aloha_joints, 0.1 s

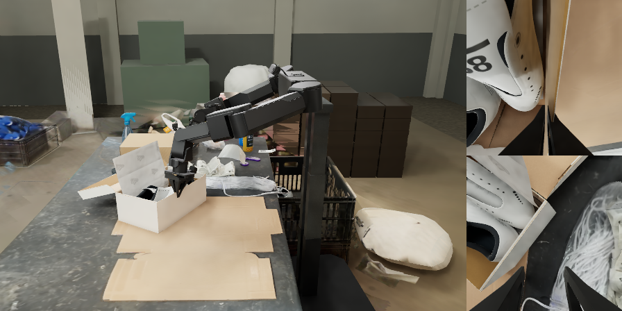R joints -65 5 74 -90 -76 -77 59, 496 64 185, 36 24 -90, 3 -97 -25, 42. L joints 83 -38 -103 65 -23 -71 10, 539 356 112, 13 20 -97, -81 59 1, 2. Camera 484 1844 811, -10 -93 -34, -99 11 0
[1.453, -0.658, -1.799, 1.138, -0.396, -1.241, 0.174, 0.02, -1.134, 0.086, 1.296, -1.567, -1.331, -1.337, 1.034, 0.42]

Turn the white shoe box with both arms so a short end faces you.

[1.453, -0.658, -1.799, 1.138, -0.396, -1.241, 0.174, 0.00, -1.061, -0.023, 1.234, -1.508, -1.302, -1.404, 0.999, 0.43]
